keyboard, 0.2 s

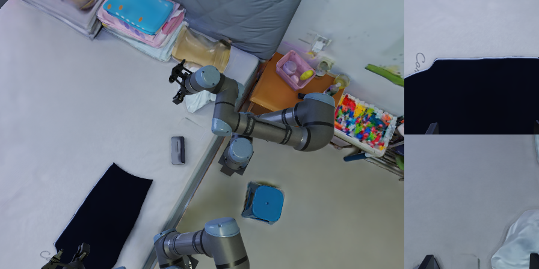R -104 1032 500, -42 88 24, 48 -1 88, 88. L -481 1017 -194, -43 87 23, 50 2 86, 88. Camera 1445, 0 96 27, 100 0 0

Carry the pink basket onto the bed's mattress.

R> d3 f4 w16 k2 e5
